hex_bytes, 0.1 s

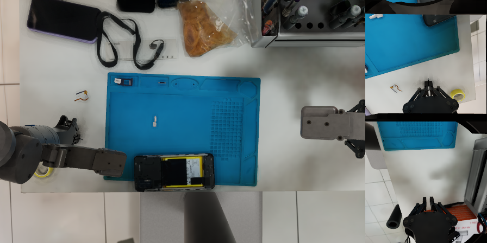R 275 511 -14, -5 100 1, 4 -1 100, 10. L -229 611 -37, -1 100 0, -27 0 -96, 3. Camera 618, -1 100 -1, 100 1 0

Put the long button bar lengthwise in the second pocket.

800800800800800800DC07FF8007E9800800800FB2
